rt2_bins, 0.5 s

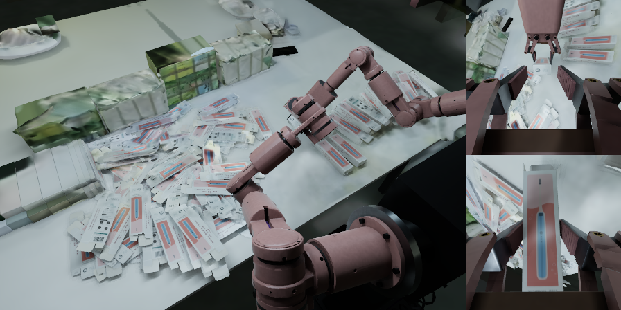R 531 -80 130, 22 43 -87, -90 -25 -36, 50. L 455 -12 257, 47 -50 -73, -88 -28 -38, 50. Camera -84 573 962, 55 -33 -77, -51 -86 0

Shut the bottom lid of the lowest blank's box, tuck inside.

0 113 125 115 95 113 155 140 128 128 128 128 128 128 98
